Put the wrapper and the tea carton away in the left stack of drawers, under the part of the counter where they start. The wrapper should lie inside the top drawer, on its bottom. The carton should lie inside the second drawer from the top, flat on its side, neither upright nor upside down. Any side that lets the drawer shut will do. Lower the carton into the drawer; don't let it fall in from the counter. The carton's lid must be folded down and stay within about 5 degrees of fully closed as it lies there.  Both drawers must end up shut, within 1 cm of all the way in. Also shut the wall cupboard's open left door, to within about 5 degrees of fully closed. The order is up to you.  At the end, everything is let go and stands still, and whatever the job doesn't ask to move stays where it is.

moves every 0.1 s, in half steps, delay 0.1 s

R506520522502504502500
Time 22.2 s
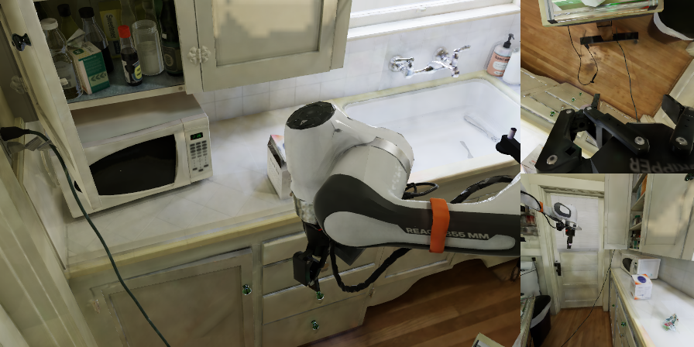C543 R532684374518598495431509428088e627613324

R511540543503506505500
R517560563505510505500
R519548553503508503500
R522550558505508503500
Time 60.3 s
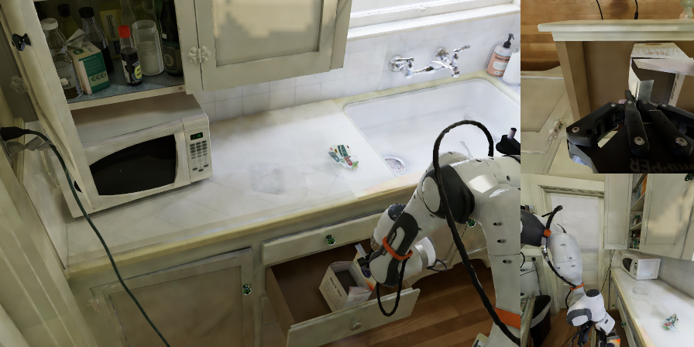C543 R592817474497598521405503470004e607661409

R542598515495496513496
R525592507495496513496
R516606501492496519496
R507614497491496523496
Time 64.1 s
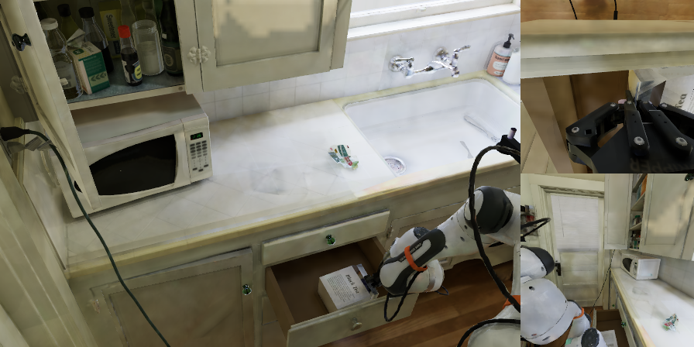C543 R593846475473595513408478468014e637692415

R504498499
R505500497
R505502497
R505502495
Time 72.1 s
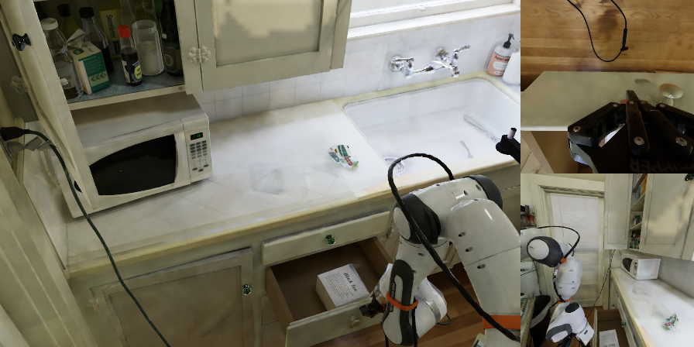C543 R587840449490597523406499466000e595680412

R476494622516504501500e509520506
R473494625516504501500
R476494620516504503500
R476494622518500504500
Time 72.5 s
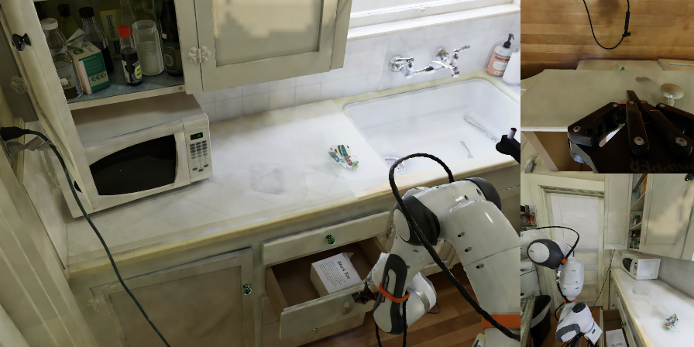C543 R582840462489595528405499468000e596682412

R476494622518500504500
R477496616516500501500
R476496618516500501500
R474496621516500501500
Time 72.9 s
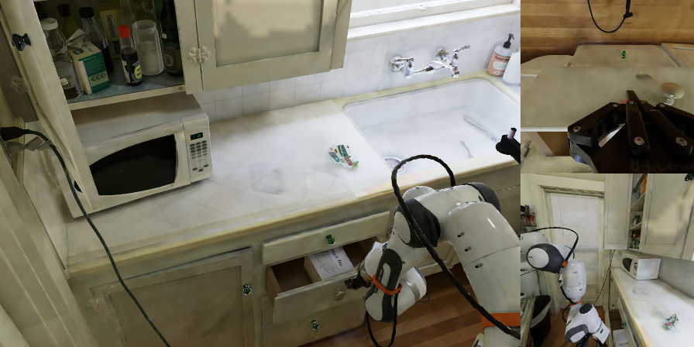C543 R578840476487593534405499468000e597686413

R475496617516500501500
R477496614516500501500
R479496606516500501500
R482496594514500501500
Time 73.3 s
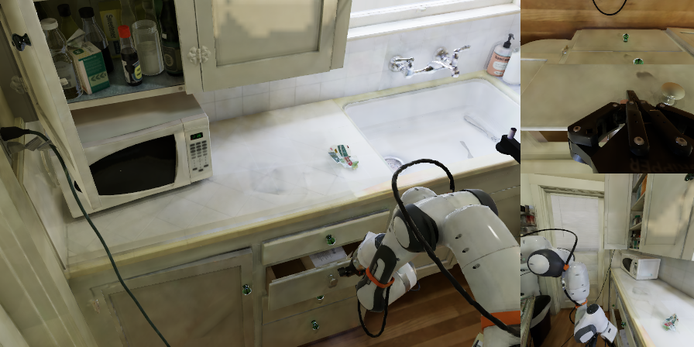C543 R574839489486591539405499468000e598691414

R486498583512500501500
R489498571510500500500
R494498554508500500500
R498498547506500499500
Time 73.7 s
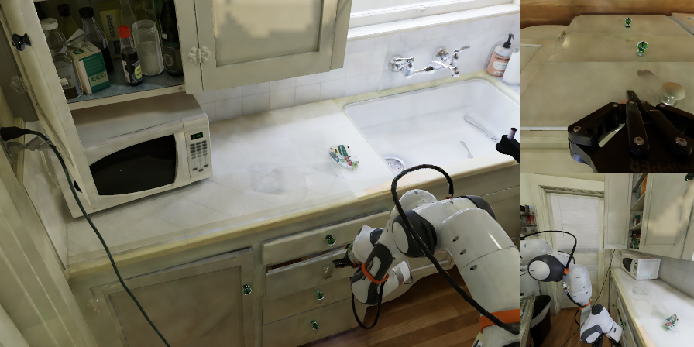C543 R571840497485589543405499468000e598696414

R499498543
R499496541
R497496540
R497496540504498499500
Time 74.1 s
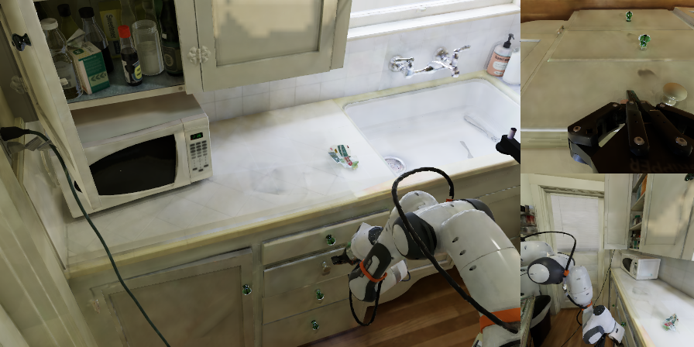C543 R570840500485589543405499469000e599698414

R497496540506498499500
R499496534506498499500
R502496529
R503494523
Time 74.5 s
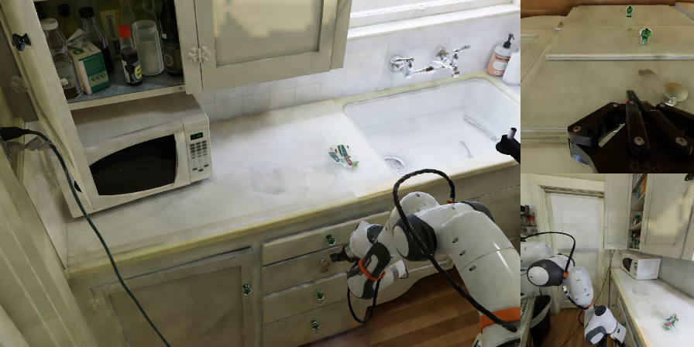C543 R570840502484588544405499469000e599699414

R504494521
R502494519
R502494517
R502494517
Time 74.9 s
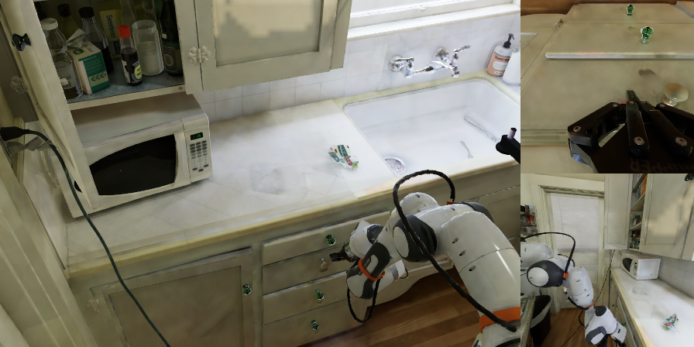C543 R570840503484588545405499468000e599700414

R503494515
R501492515
R501492515
R501492515
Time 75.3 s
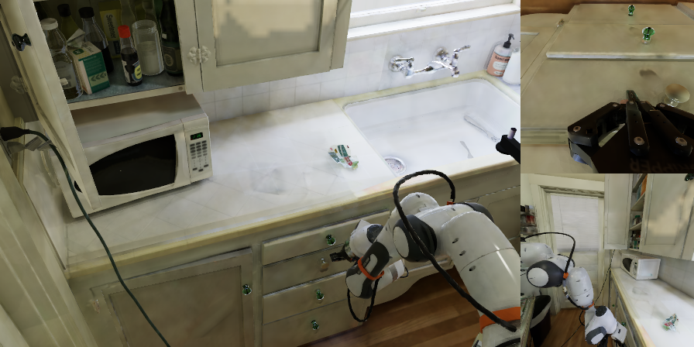C543 R570840503484588545405500468000e599700414

R501492515
R501492515
R501492515
R501492515
R501492515
R509482488
R519472461
R526464436
R516434416498500498517
R505406401495500495517
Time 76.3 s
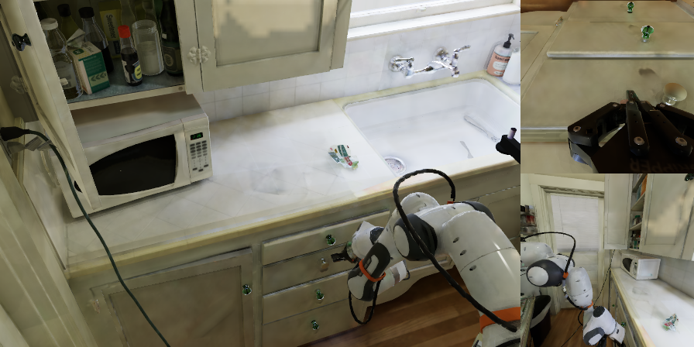C543 R571838500482586547405498468003e598696414

R485378411492500492534
R470360420490500492525
R466354431490502492537
R469358434487504493528
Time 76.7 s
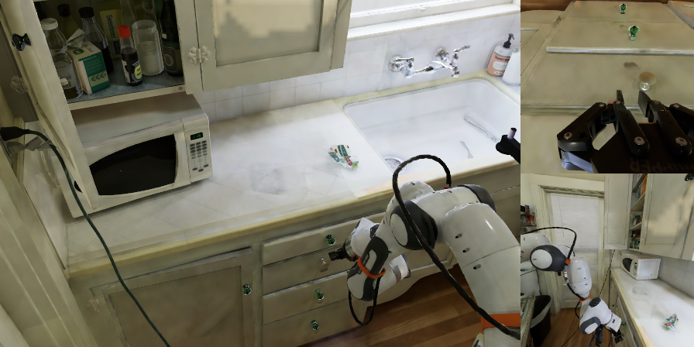C543 R564822495482586547406499466038e594682411

R477404462487506493524
R486448491489506494515
R495488505491506494506
R499512512493506496500
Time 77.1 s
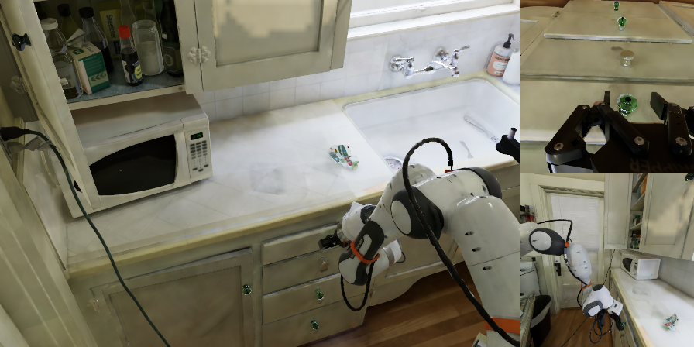C543 R558810496484588544406500465062e591670408

R498520508494506499500
R497522505494506499500
R498520500496506501500
R501516496496506501500
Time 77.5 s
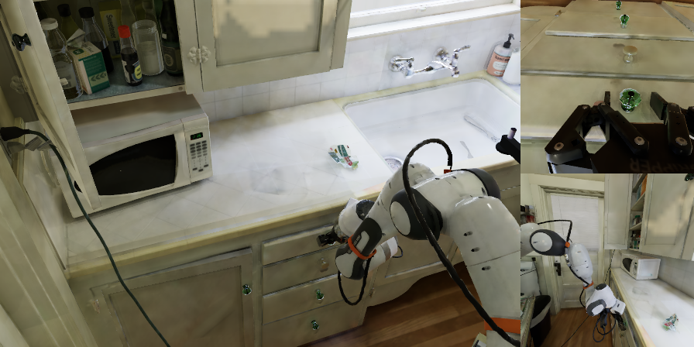C543 R558811499485589544406501465062e591672408

R502514492496506501460
R505510489496506501460
R503508486496506501460
R503508484496506501460
